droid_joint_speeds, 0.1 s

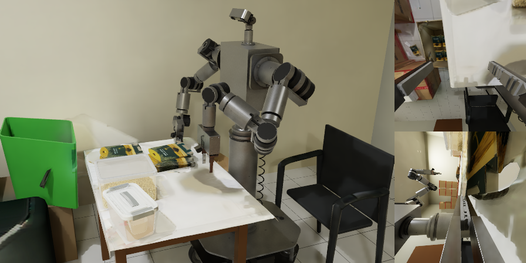R joints 126 -50 -30 54 31 72 -86, 268 -267 79, 16 98 -12, 9 -13 -99, 1. L joints -127 -59 133 -115 -52 115 -54, 383 432 251, 2 -1 -100, -4 -100 1, 78. Camera 905 1739 908, -32 -88 -34, -94 34 0

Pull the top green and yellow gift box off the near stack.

[0.00, 0.02, -0.01, -0.02, 0.00, 0.04, 0.01, 1.00, 0.00, 0.00, 0.00, 0.00, 0.00, 0.00, 0.00, 0.01]
